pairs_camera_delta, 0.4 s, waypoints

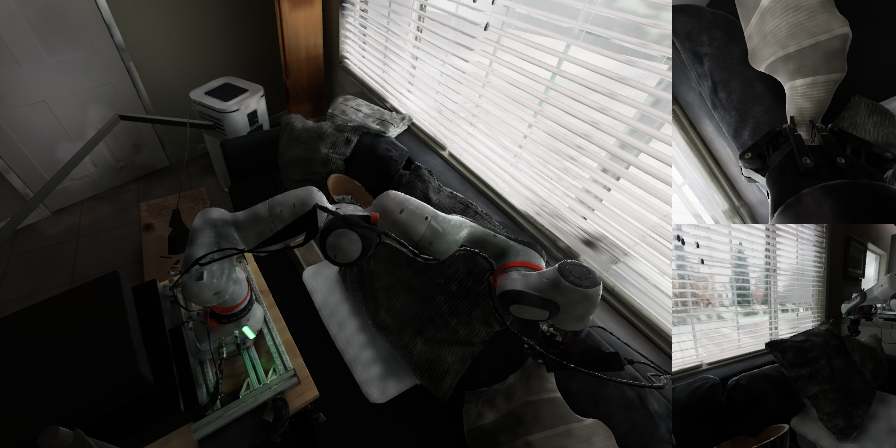R 542 351 813, 24 75 61, -96 11 24, 25. Camera 1257, 0 -68 -73

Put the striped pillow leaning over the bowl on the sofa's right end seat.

position x=+1 y=+2 z=+9 rotation rx=-3.0 ry=-1.2 rz=+1.7 grip=-25
